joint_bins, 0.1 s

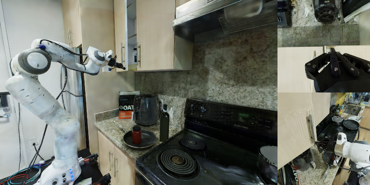R joints 12 -33 10 -125 -42 153 52, 528 208 607, 93 0 -37, 1 100 3, 0. Camera -36 -738 541, 61 78 -15, 79 -62 -1

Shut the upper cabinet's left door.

127 132 127 131 128 131 127 1
